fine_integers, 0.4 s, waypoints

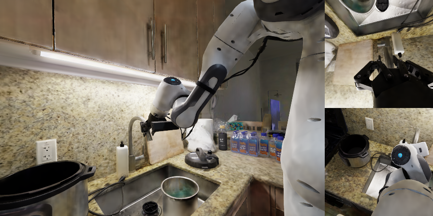R 599 -56 410, 68 -19 -71, 27 96 0, 43. Camera 35 401 541, 70 -71 1, -71 -70 -3
59854,-5562,41046,3285,23378,-1337,4259

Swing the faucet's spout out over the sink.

59157,-7225,41283,3015,23403,-1220,4262
